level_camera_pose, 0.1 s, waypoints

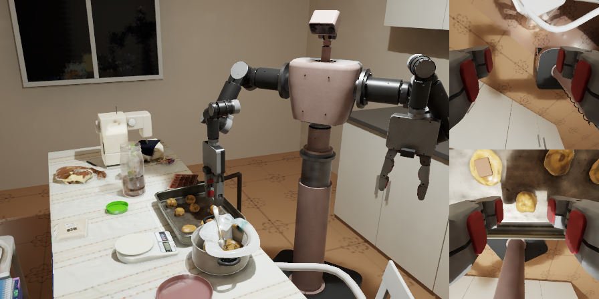R -47 816 1578, 0 100 0, -42 0 91, 75. L 602 595 1214, 0 100 1, -83 -1 56, 106. Base. Camera 885, 0 34 94, 100 0 0
R488704644500600500458500591075 L651649553500600501417499556106 B500500500

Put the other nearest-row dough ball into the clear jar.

R489705644500600499458501591066 L650649553500600501417499556106 B500500499
